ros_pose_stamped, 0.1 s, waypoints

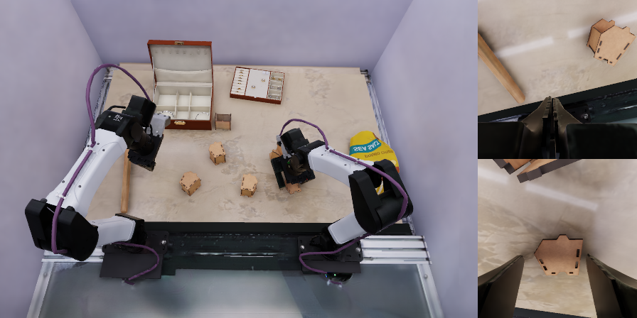R 219 -191 15, 22 8 -97, 32 -95 0, 71. L 197 254 160, 23 -6 -97, -26 -97 0, 3. Camera -193 -7 960, 47 0 -88, 3 -100 2
right_pose: {position: {x: 0.2190, y: -0.1911, z: 0.0155}, orientation: {x: -0.980, y: -0.160, z: -0.115, w: 0.021}}
right_gripper: {position: 0.0707}
left_pose: {position: {x: 0.1967, y: 0.2536, z: 0.1601}, orientation: {x: 0.984, y: -0.128, z: 0.121, w: 0.017}}
left_gripper: {position: 0.0027}

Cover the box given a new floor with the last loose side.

right_pose: {position: {x: 0.2215, y: -0.1907, z: 0.0144}, orientation: {x: -0.980, y: -0.161, z: -0.118, w: 0.020}}
right_gripper: {position: 0.0291}
left_pose: {position: {x: 0.1974, y: 0.2534, z: 0.1608}, orientation: {x: 0.984, y: -0.131, z: 0.123, w: 0.014}}
left_gripper: {position: 0.0026}
